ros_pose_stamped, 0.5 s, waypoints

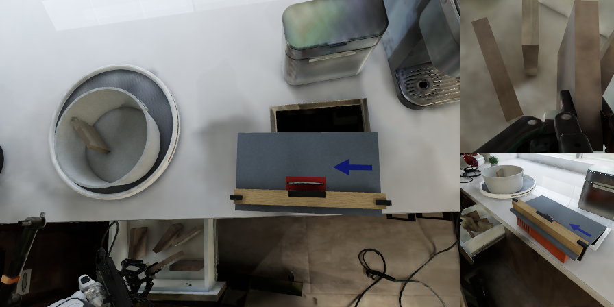R 239 192 -24, 34 -48 -81, -81 -59 1, 17. Camera 456 -173 881, 17 17 -97, 9 -98 -16
pose: {position: {x: 0.2387, y: 0.1916, z: -0.0236}, orientation: {x: 0.847, y: -0.432, z: 0.275, w: 0.144}}
gripper: {position: 0.0172}

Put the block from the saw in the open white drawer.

pose: {position: {x: 0.2363, y: 0.2027, z: -0.0678}, orientation: {x: 0.845, y: -0.444, z: 0.260, w: 0.147}}
gripper: {position: 0.0001}
